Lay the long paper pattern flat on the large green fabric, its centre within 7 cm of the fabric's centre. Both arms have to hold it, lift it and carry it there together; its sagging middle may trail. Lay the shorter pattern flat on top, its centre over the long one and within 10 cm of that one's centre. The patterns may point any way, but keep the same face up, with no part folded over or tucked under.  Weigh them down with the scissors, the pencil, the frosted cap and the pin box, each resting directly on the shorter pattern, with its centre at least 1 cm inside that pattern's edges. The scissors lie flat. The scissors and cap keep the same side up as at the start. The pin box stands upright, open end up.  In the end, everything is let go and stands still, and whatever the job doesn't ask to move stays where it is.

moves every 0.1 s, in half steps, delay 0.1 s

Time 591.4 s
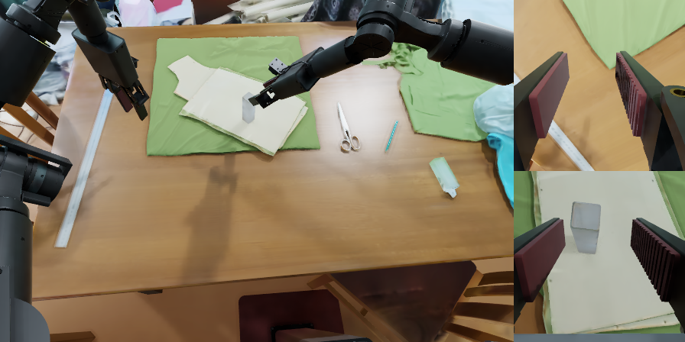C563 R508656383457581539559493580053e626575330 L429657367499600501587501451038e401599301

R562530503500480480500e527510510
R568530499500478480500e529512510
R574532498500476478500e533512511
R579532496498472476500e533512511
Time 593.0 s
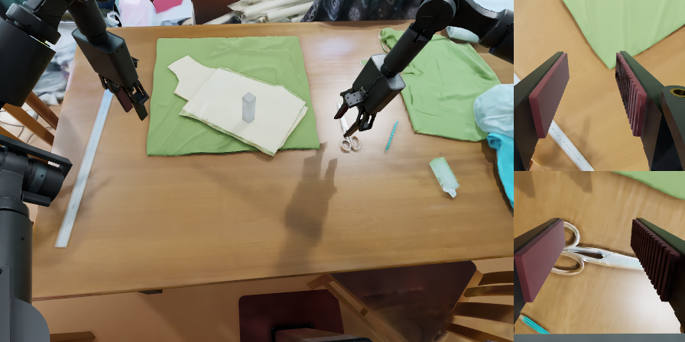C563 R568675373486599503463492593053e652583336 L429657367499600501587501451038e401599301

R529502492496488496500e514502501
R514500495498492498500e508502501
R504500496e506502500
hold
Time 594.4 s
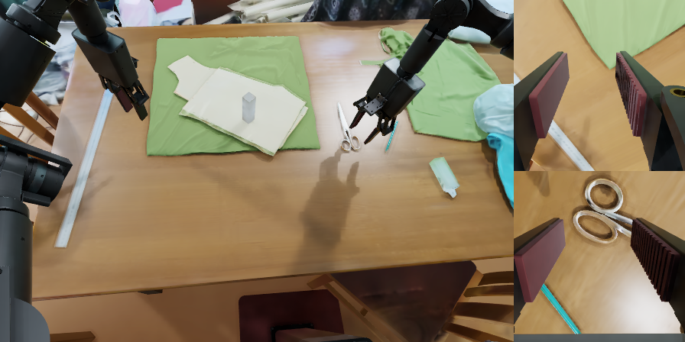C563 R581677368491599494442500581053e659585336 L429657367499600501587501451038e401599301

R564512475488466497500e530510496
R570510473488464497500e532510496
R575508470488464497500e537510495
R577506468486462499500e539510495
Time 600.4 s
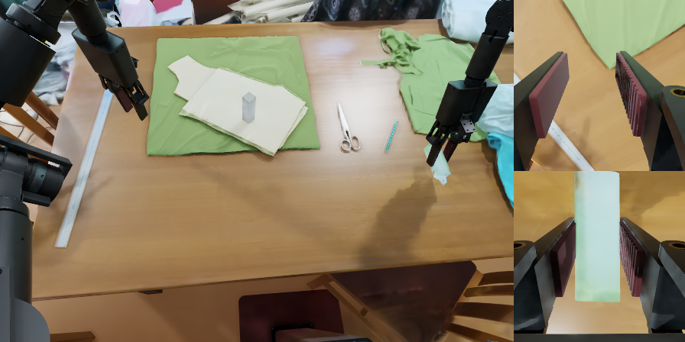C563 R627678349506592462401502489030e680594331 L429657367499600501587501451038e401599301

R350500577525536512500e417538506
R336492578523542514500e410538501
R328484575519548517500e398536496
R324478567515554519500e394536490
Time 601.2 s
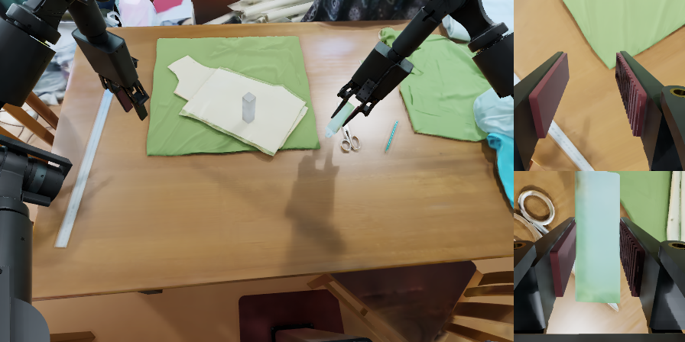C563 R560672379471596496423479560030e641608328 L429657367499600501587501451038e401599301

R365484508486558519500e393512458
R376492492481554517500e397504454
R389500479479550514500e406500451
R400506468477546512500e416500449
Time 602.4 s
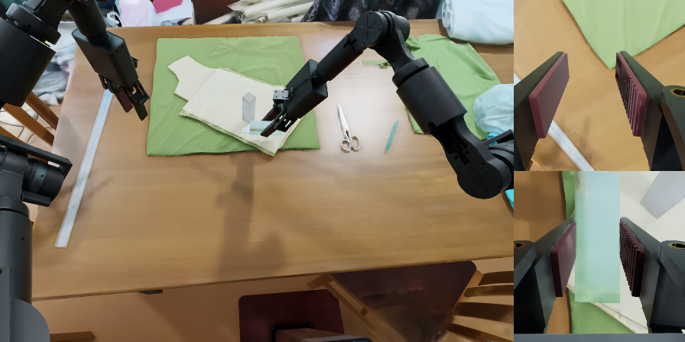C563 R511674369453588500499499600030e600608305 L429657367499600501587501451038e401599301

hold
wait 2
R500518500e502502500
R500554500e504510498
R500562498e506512498
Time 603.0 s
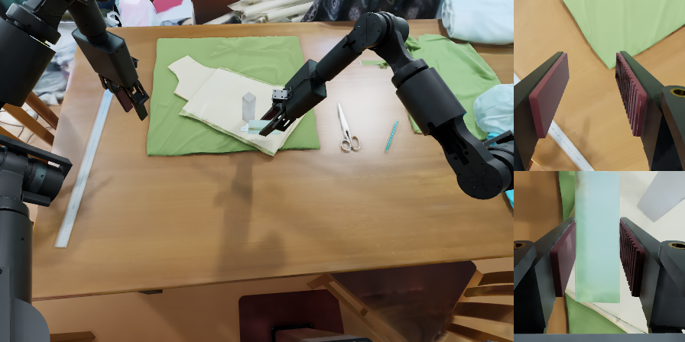C563 R510676370453588501499499600030e600609305 L429657367499600501587501451038e401599301

R502534496e504504500
R502508498
hold
hold
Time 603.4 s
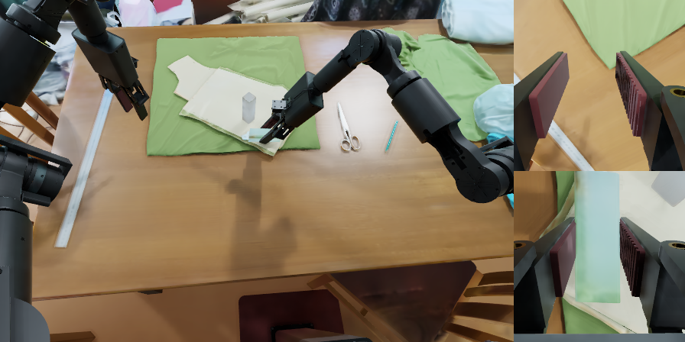C563 R511683369453588500499500600030e601611304 L429657367499600501587501451038e401599301

hold
hold
R500500500500500500517
R500500500500500500517
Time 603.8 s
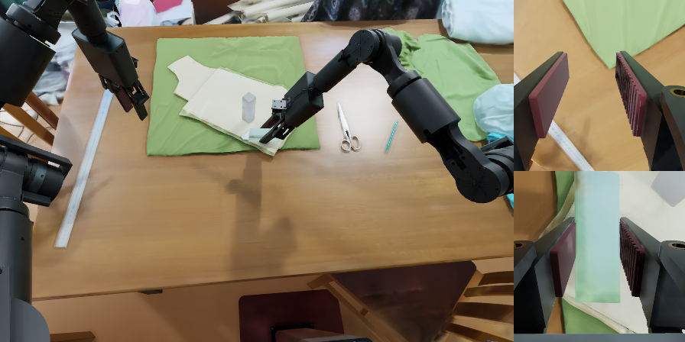C563 R511683369453588500499500600031e601611304 L429657367499600501587501451038e401599301

R500500500500500500513
hold
hold
hold
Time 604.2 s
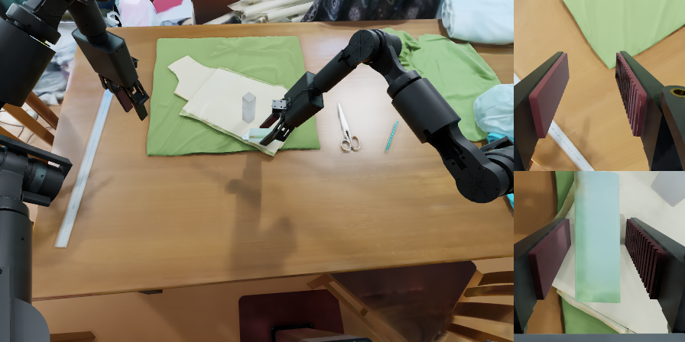C563 R511683369453588500499500600044e601611304 L429657367499600501587501451038e401599301

hold
R500488500
R500476500
R498470500
R498470500e513492519
R500472502500500500512e518492521
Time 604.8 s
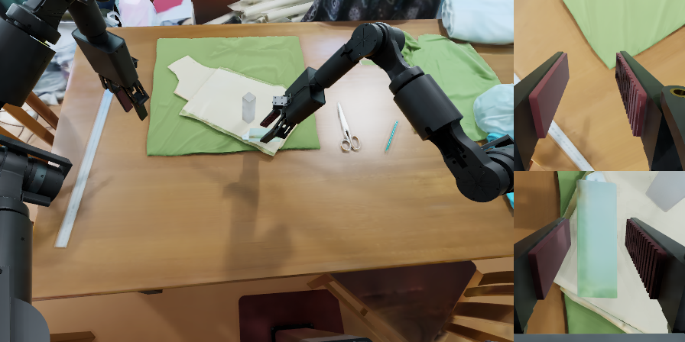C563 R511679369453588500500500600044e601610305 L429657367499600501587501451038e401599301

R502474502500498498512
R502472502500500500509
R498482500
R500494502e508498507
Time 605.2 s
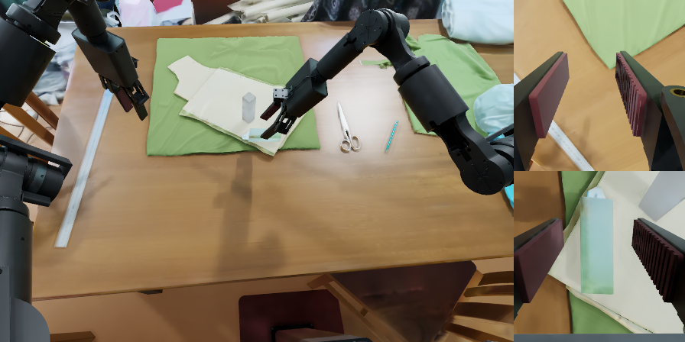C563 R511673369453588500499500600055e602608307 L429657367499600501587501451038e401599301

R500498500e507498509
hold
hold
hold
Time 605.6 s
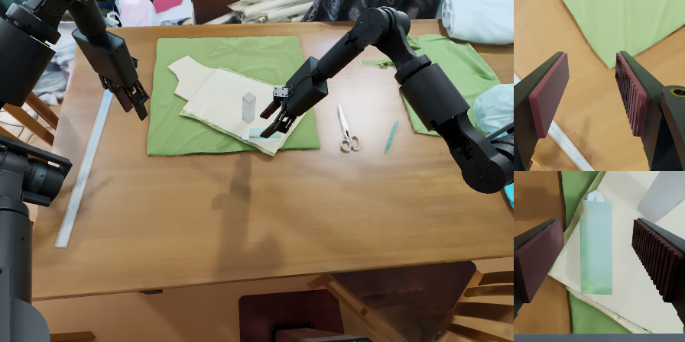C563 R510672369452588500499500600055e603608308 L429657367499600501587501451038e401599301

hold
R502502502e500498502
R510502507500504498500e504500502
R517502511498510496500e508504505
R529504516496514494500e512506507
R536506521496518494500e514510505
R544506527496524494500e518516505
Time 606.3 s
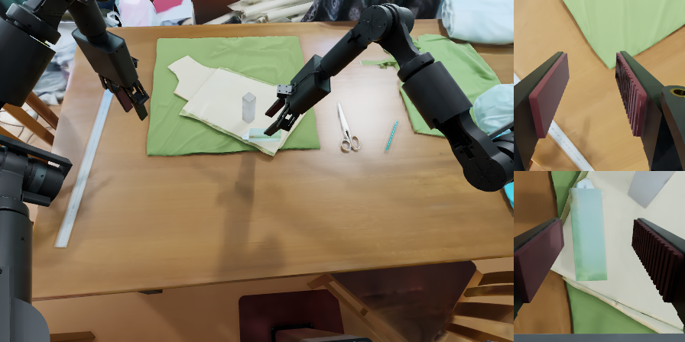C563 R514672372455589502508502600055e605609309 L429657367499600501587501451038e401599301

R552508528497528492500e522518506
R560508531497530492500e525520508
R566508531497532492500e529520508
R572510530497536490500e531520508
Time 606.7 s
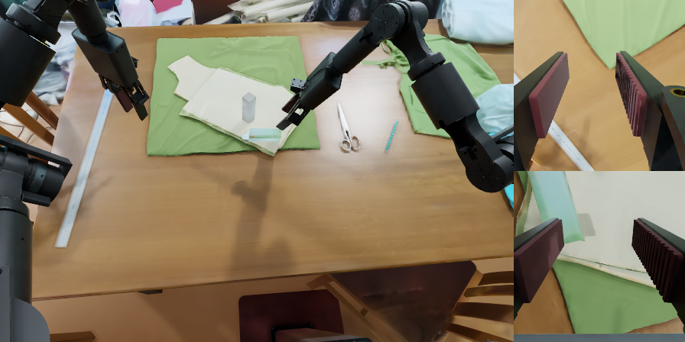C563 R526674378461592508531504595055e609613311 L429657367499600501587501451038e401599301

R574508528497538490500e533520509
R578508526497540490500e535522509
R582508524499544490500e538524507
R585508523501544492500e542526505
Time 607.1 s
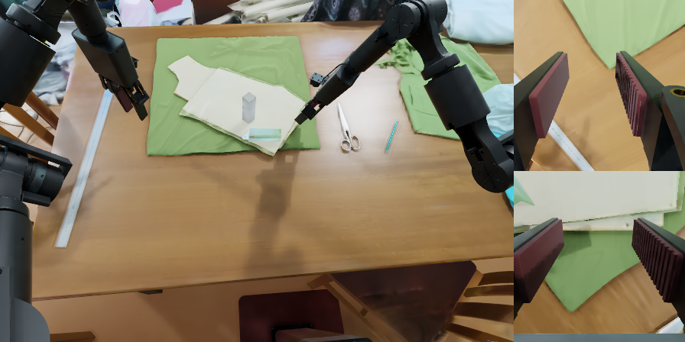C563 R542675384472595516559504581055e616617312 L429657367499600501587501451038e401599301

R585508519501544492500e544526505
R585506513501546492500e542522505
R586504509503546492500e544522503
R586506505505544492500e546522504
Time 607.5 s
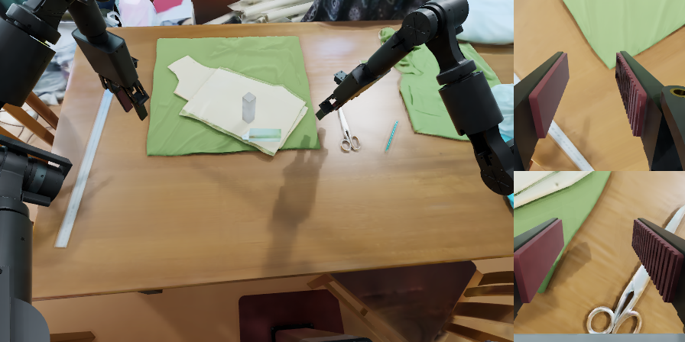C563 R559676387484596524584501554055e625622313 L429657367499600501587501451038e401599301

R582504500507544492500e546522502
R581502496506544494500e546520502
R577502494508542497500e546520500
R575504490508542497500e546518498
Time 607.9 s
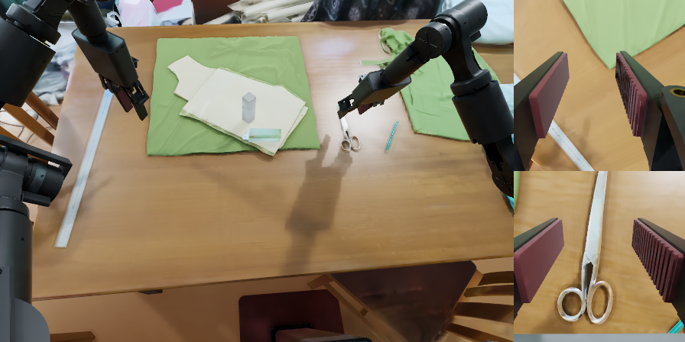C563 R576677387497595531598497521055e634627314 L429657367499600501587501451038e401599301

R571504485508540497500e542516497
R567502485510536497500e542514497
R562502483510534499500e542514497
R558502482510532499500e539512495
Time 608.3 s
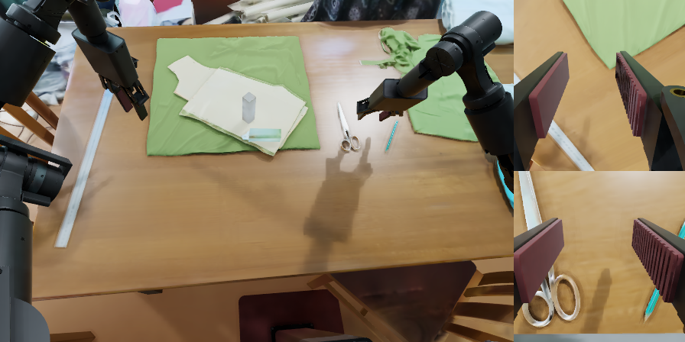C563 R591677384508593536599496490055e643630313 L429657367499600501587501451038e401599301

R552500482510528499500e535510495
R548500482510526501500e534510497
R542502481508524501500e530508496
R535502483508518501500e524506496
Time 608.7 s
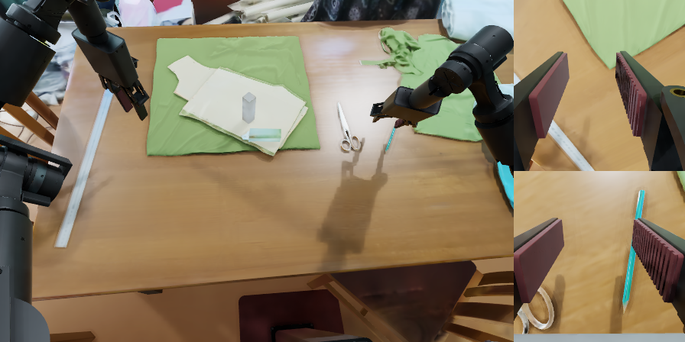C563 R601677380516590540595498467055e650632312 L429657367499600501587501451038e401599301

R531500486506516500500e522506496
R525500488504512500500e516502497
R517500491504508500500e512502499
R508502495e508502499
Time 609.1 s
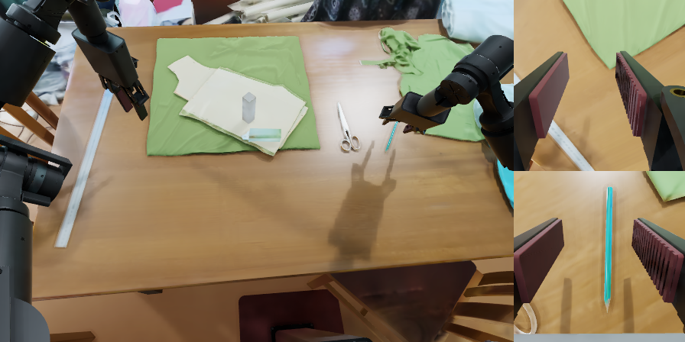C563 R607677377520589542590500457055e654633312 L429657367499600501587501451038e401599301

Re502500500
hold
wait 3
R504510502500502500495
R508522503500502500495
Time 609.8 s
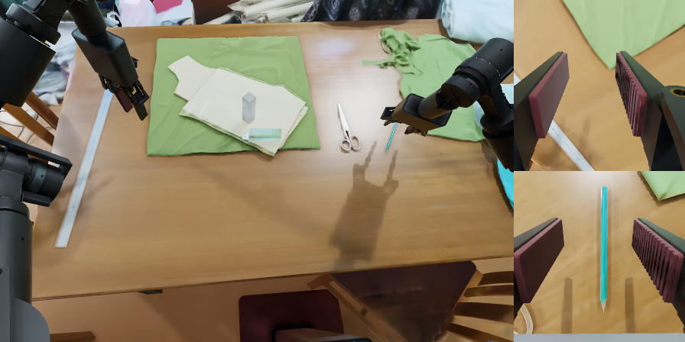C563 R608678377520588542590500456054e655633311 L429657367499600501587501451038e401599301

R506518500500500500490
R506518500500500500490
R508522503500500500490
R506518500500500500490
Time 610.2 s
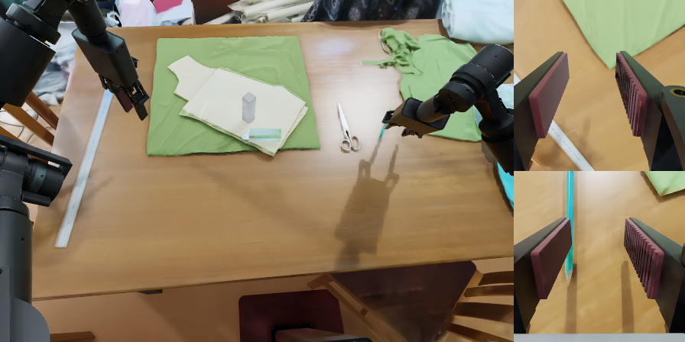C563 R609682377520588542590501455041e657635310 L429657367499600501587501451038e401599301

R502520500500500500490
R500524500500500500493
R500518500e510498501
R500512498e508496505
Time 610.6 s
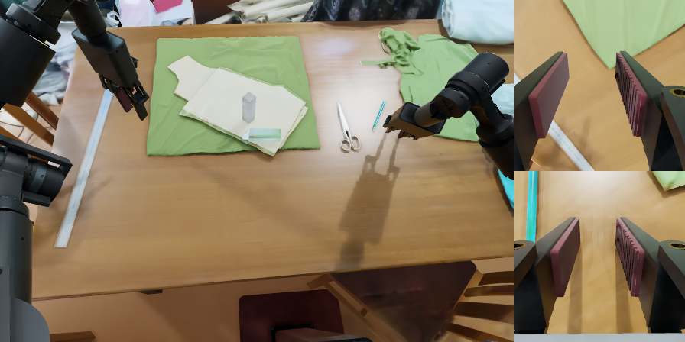C563 R610686377521588542589501455029e658636308 L429657367499600501587501451038e401599301

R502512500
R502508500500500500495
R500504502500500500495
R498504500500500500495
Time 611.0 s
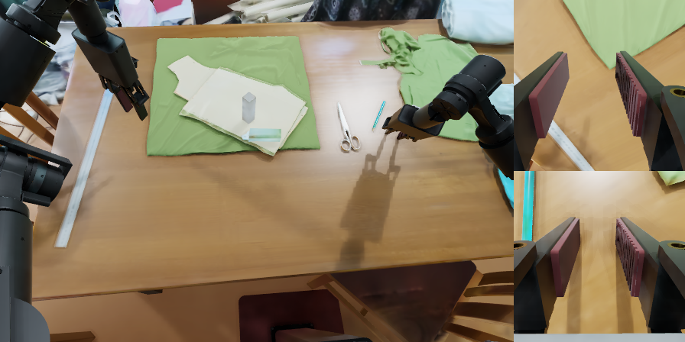C563 R610687377521588542590501455027e659636309 L429657367499600501587501451038e401599301

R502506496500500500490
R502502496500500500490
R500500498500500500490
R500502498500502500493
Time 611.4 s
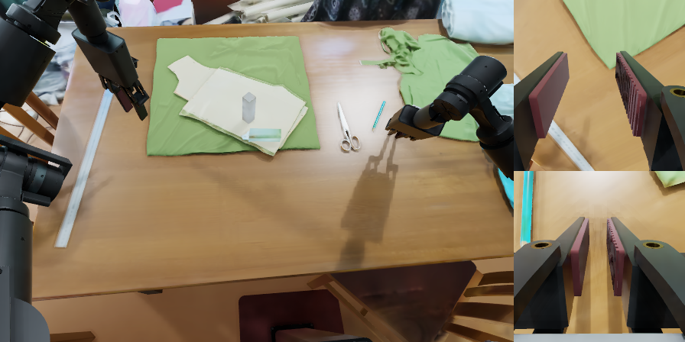C563 R610687377521588543590500456013e659636309 L429657367499600501587501451038e401599301

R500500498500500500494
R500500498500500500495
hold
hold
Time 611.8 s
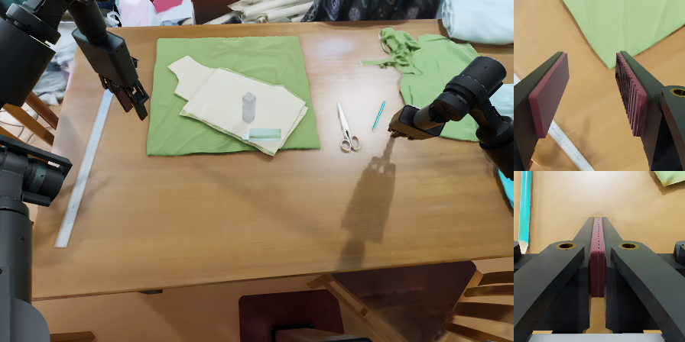C563 R610687377521588543589500455000e659636309 L429657367499600501587501451038e401599301

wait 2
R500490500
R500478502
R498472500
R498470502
